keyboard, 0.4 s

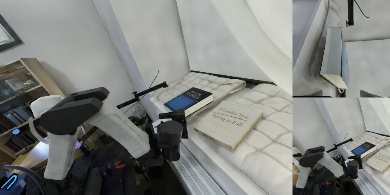R 47 340 384, 26 11 96, 13 -99 7, 74. Camera 446, -17 43 88, 93 37 0

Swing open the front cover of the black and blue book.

> d1 r3 w1
